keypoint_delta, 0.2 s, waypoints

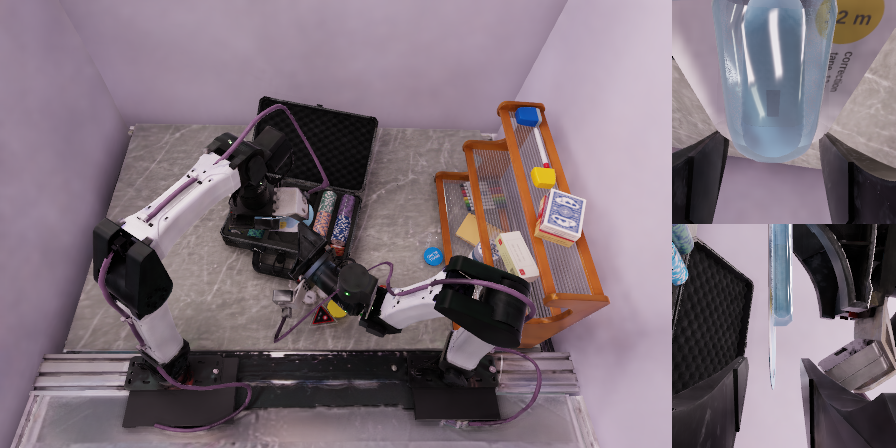R -40 754 437, -74 0 68, -14 -98 -16, 35. L -169 764 488, 0 98 17, -1 17 -98, 62. Camera 951, 4 85 52, 100 -4 0

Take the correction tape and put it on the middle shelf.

R500501500500494500502503501 L510499491496497507500503485
